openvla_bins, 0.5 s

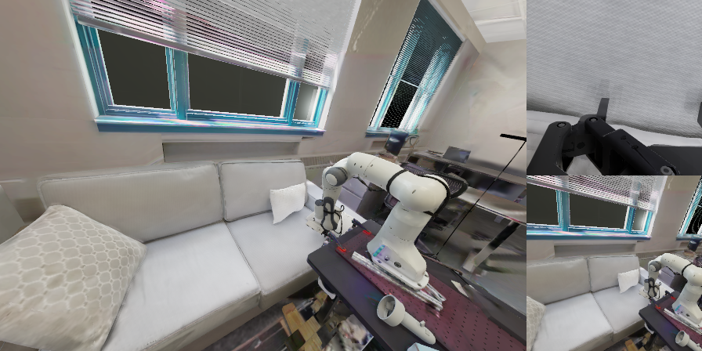R 468 471 1344, 19 82 54, -60 -34 72, 100. Camera 946, 14 -89 -44

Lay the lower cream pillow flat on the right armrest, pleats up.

129 129 127 128 126 126 246
